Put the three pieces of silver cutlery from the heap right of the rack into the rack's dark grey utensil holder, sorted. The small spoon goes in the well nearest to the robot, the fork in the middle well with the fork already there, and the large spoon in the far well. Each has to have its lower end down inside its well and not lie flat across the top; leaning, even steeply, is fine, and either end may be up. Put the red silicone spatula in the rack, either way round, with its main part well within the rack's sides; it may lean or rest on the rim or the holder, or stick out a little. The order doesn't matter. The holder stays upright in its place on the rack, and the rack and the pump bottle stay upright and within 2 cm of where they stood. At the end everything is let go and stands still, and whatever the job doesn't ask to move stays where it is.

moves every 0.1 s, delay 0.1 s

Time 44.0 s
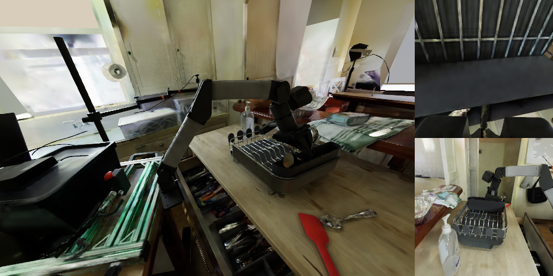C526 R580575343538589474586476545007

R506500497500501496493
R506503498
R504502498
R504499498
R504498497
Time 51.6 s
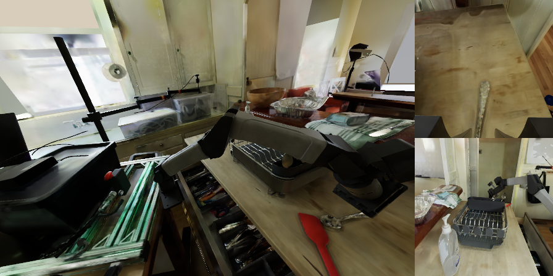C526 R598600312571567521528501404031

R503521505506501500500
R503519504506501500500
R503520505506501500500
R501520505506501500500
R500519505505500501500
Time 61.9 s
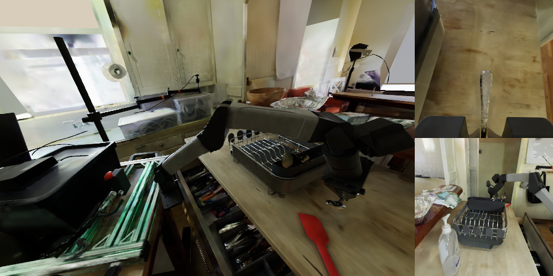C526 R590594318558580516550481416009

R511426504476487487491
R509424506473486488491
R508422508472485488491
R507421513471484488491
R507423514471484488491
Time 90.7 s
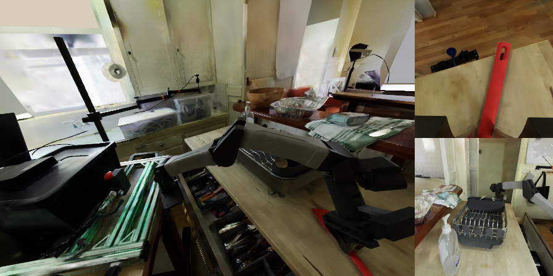C526 R581615294513582444402504483027

R496427490498495493490
R499412491497492490490
R502422493497493490490
R497409498498489489490
R499418495496492489490
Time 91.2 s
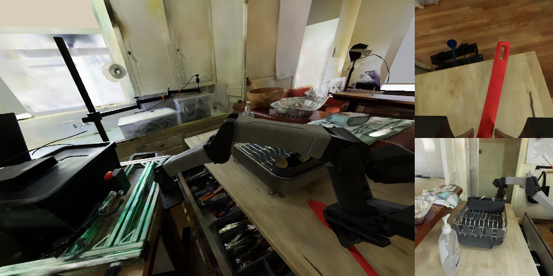C526 R577606293514585449403502476026

R499427494495495490490
R496417496496492489490
R492408505496486490490
R492413505496487490490
R495420501495491488490
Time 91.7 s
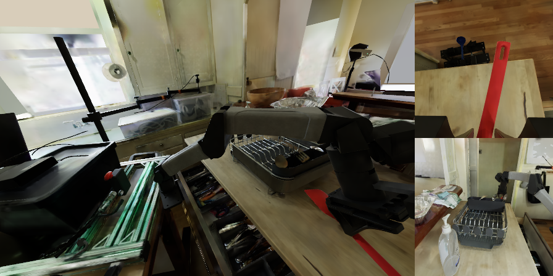C526 R576594294521586454406505466026

R494411505494489487490
R495426503494491489490
R491418515494486489490
R492426512494489489490
R489414522494485488490
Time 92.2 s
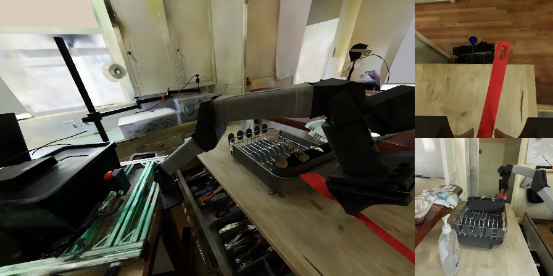C526 R574578297532585459412510453026

R491426517494489489490
R490423531494484489490
R489418542493479488490
R489426535493483489490
R488428535493484488490
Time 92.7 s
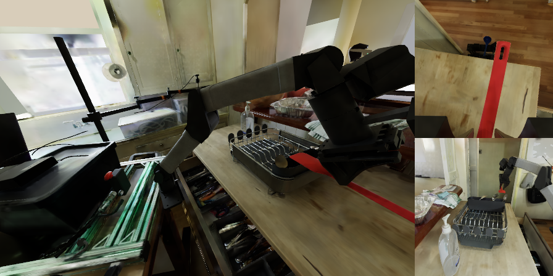C526 R572564307543583465423513438026

R488437533494486489490
R487443535494485491490
R488449527494488492490
R488449532494488491490
R487447536495487490490
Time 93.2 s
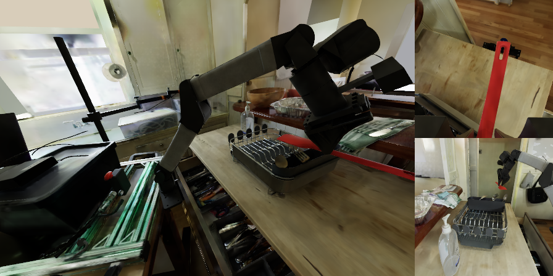C526 R571554321551581472436514424026

R485443540494486489490
R486445532495488489490
R486450533495488490490
R486457534496488491490
R485458539496487491490
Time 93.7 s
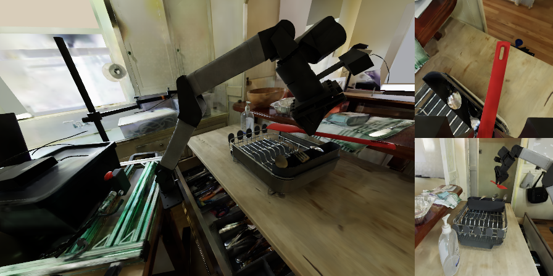C526 R570548336557580481451514414026

R485458531496490490490
R486459534496490490490
R488462534497490490490
R489465538497489490490
R490466529497491490490
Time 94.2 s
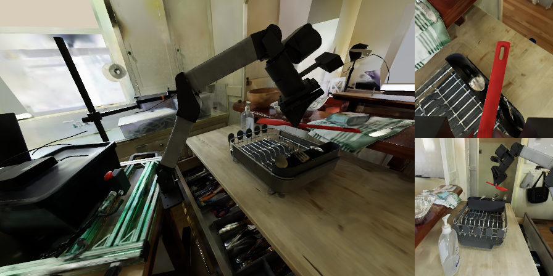C526 R568548350558581488463513408026

R492469530497491490490
R495470531498491489490
R495473534498491489490
R496471526499493489490
R498474526499493489490
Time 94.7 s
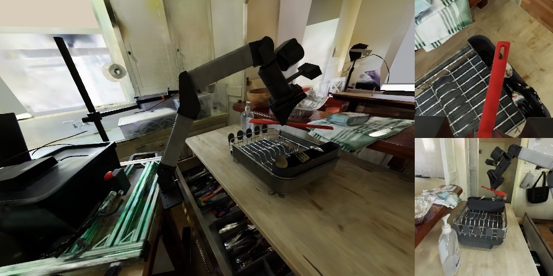C526 R566552366555583495476511404026

R501478525499494489490
R502486528499494491490
R502483521500495491490
R505488521500496491490
R508498518500497492490
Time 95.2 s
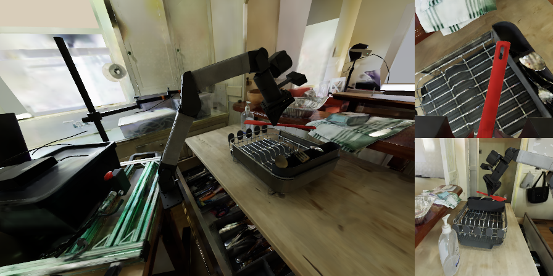C526 R564558380553585501487510401026

R509508519500497494490
R510501514500498494490
R513503513501499493490
R515509511501500493490
R514517510501500495490
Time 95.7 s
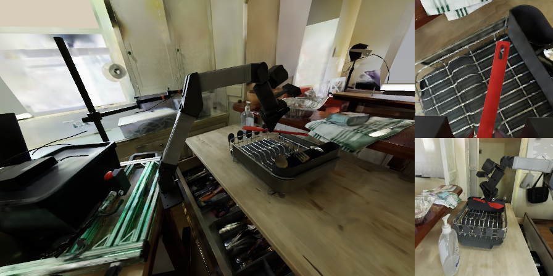C526 R564569386549587503491508401026

R514510508501500494490
R515511507502501494490
R515510504502501493490
R515511502502502493490
R515502502502502492490
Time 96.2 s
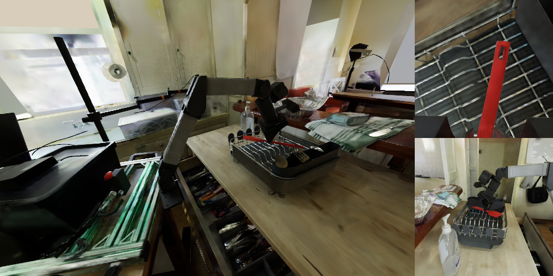C526 R565583388543590502492506401026

R514500501502502491490
R513495501503502490490
R513492500503502490490
R513488501503501490490
R516483502503502489490
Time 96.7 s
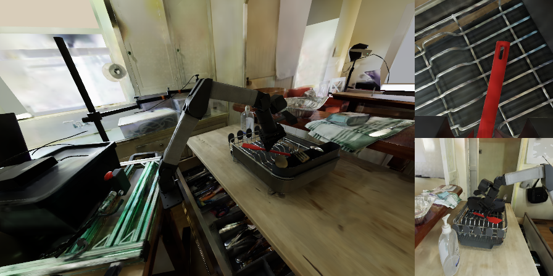C526 R564594388540591502492506400026

R516482502502502489490
R516485501502502489490
R516488501502502489490
R516489501502502489490
R516491501502502490490
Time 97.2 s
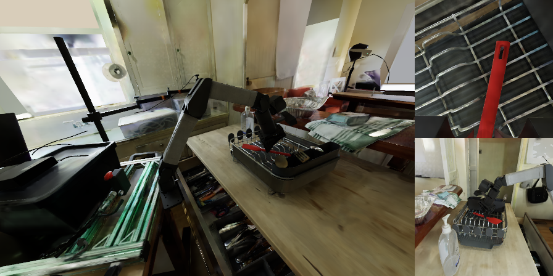C526 R564595388542591502492506401026

R516493501502502491490
R516494502502502491490
R516494502502502491490
R516494501502502491490
R516494501501502492490
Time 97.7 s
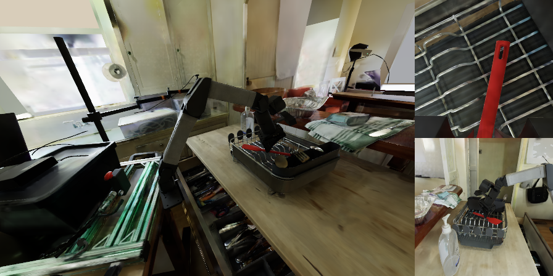C526 R564595388543590503492507401026

R516494501501502492490
R516494501501502492490
R516494502501502492490
R516494502502502492490
R516494502502502492490
R516494502502502492490
R508496501501501496514
R500499500500500500514
R500498500500500500514
R500495500
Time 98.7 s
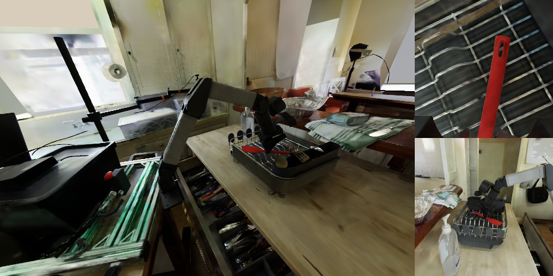C526 R564596388542591503492507401040

R501485498
R501478498
R499465497500501496500
R499452497500501494500
R497434496502501490500
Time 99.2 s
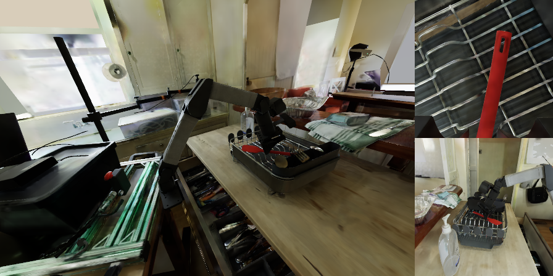C526 R562596388539592503492506401039

R494417496503501486500
R497422496503501485500
R496416496503501483500
R495418496503501483500
R491424495503501485500
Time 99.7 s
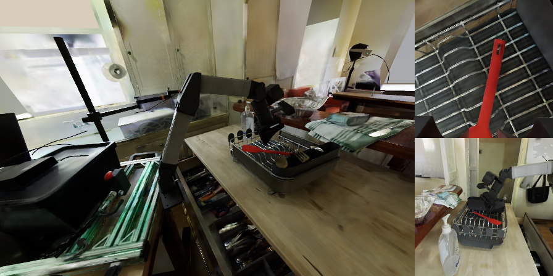C526 R560583387543590505493508401039

R490428494503501486500
R494441495502501488500
R496453496502501489500
R498463496501501491500
R498467496501501492500
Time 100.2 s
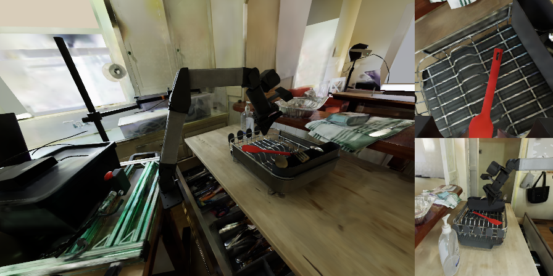C526 R557570386549587506493511401039

R498467497501501492500
R499467497501501491500
R499468497501501491500
R501472498501501492500
R502483499501501495500
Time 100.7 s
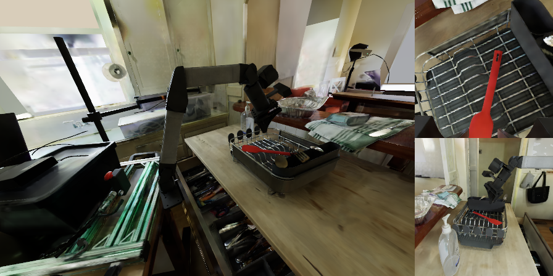C526 R556566386552585507494512401039

R502496499
R501507498
R500509499
R500509499
R500509499
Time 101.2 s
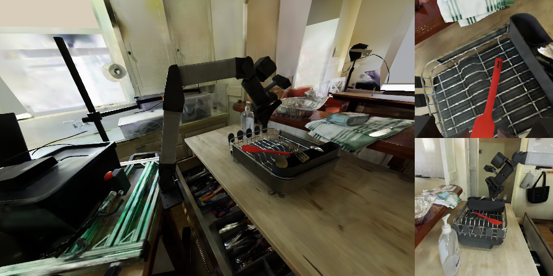C526 R557559386557582508494514401039

R500509500
R500509500
R500508500
R500506500
R500503500
hold
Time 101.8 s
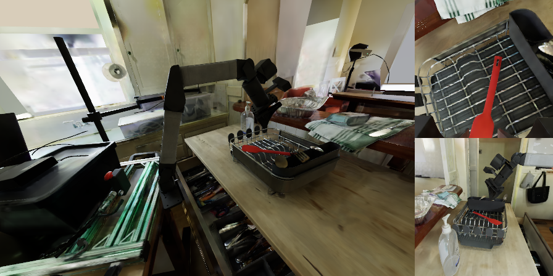C526 R557561386555583507494513401039

hold
hold
hold
hold
hold
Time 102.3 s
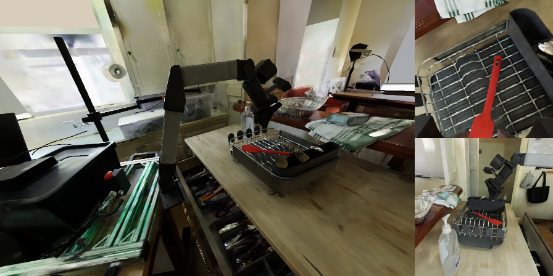C526 R557562386555583507493513401039

hold
hold
hold
hold
hold
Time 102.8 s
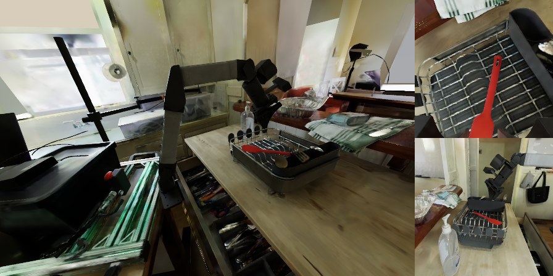C526 R557562386555583507493513401039

hold
hold
hold
hold
hold
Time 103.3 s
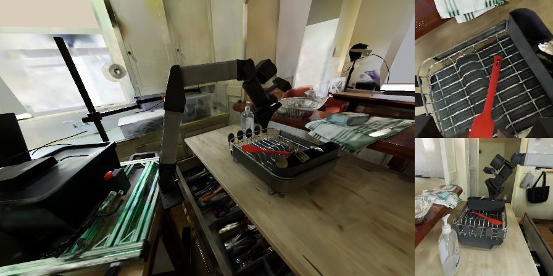C526 R557562386555583507493513401039

done
